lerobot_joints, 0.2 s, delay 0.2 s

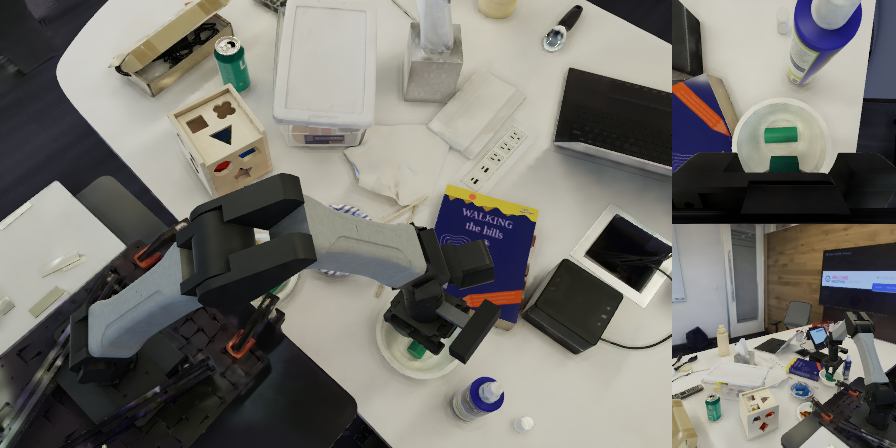R joints -37 138 94 -36 13 51, 355 -278 90, 0 -28 -96, -100 0 0, 36. Camera 86 -343 932, 34 29 -89, 65 -76 0
{"j1.pos": -37.5, "j2.pos": 137.9, "j3.pos": 94.2, "j4.pos": -36.3, "j5.pos": 13.0, "j6.pos": 51.4, "grip.pos": 49}

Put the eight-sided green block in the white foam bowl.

{"j1.pos": -37.1, "j2.pos": 140.0, "j3.pos": 94.0, "j4.pos": -33.5, "j5.pos": 12.9, "j6.pos": 51.6, "grip.pos": 35}
